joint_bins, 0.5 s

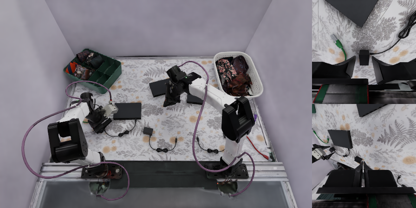R joints 35 107 89 -46 -12 41, 313 -10 126, 23 42 -88, 1 -91 -42, 0. L joints 12 84 46 -46 13 65, 231 348 26, 15 -20 -97, -80 -60 0, 56. Camera -188 19 950, 52 2 -85, 0 -100 -2

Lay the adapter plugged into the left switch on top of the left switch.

128 128 128 128 128 128 0 128 129 129 127 128 128 155
